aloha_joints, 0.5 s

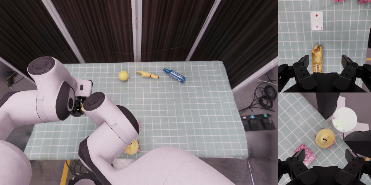R joints 15 0 35 -137 0 121 130, 268 71 166, -18 -21 -96, -81 58 3, 85. L joints 23 -22 -20 -153 -10 131 51, 393 275 219, 0 1 -100, -100 -9 0, 70. Camera 189 -4 894, 39 4 -92, 9 -100 0
[0.401, -0.391, -0.348, -2.662, -0.169, 2.288, 0.893, 0.82, 0.257, -0.003, 0.612, -2.395, 0.008, 2.112, 2.269, 1.00]

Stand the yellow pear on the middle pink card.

[0.401, -0.391, -0.348, -2.662, -0.169, 2.288, 0.893, 0.82, 0.249, -0.005, 0.619, -2.402, 0.015, 2.117, 2.258, 1.00]
